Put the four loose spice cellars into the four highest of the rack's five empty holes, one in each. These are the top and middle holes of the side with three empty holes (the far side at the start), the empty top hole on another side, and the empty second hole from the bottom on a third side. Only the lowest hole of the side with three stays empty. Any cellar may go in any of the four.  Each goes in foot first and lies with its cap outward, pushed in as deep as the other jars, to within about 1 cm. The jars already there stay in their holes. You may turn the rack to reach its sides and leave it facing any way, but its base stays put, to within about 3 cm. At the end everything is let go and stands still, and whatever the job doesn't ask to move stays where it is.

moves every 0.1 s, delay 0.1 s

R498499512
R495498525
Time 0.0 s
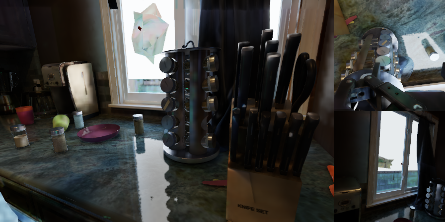C514 R478467359510598518417499555088e387420264

R491496547
R488494566
R486492581
R486491589
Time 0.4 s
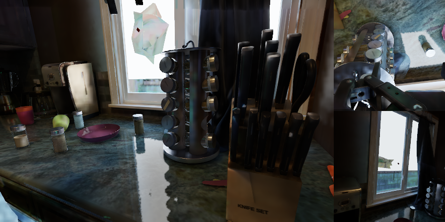C514 R475466370511598518416500555088e390417268

R487494593499499501500
R487497594499497501500
R489516586497485500500
R490534578494475500500
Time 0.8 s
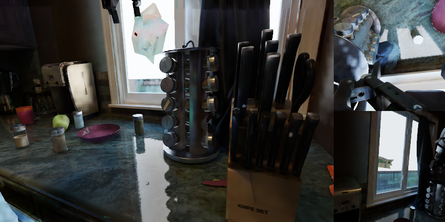C514 R471466394512598517415501552088e399409281

R493552560492465499494
R496562546491458498494
R499567534492454498491
R500568527492453498500
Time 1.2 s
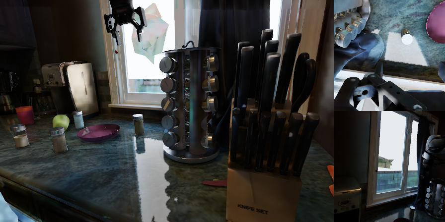C514 R467481411508599512402505522082e408405296

R500570523493452498494
R499571522493451498500
R498571522494451499495
R498572522494451499500
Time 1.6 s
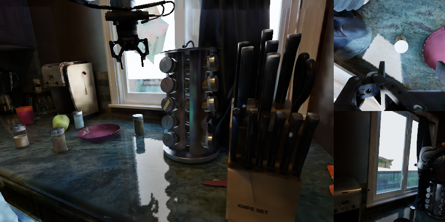C514 R467502418504600507404506474076e415404308

R498572522495451500494
R498573523495451501500
R498571521496459502495
R499568519497466502500
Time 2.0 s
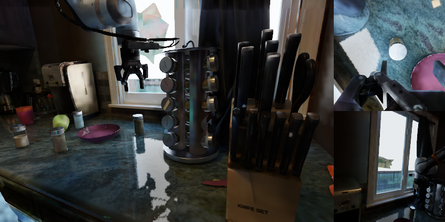C514 R465524423502600501427502432069e421407323

R501554516499478502500
R502542514500487501500
R502522512501493501500
R501508510502497501500
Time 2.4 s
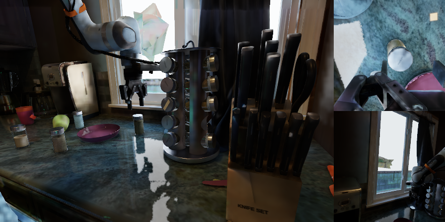C514 R465542425501600498444499417069e425411335

R500499509502498501500
R500495508503499501500
R499496507
R499496506
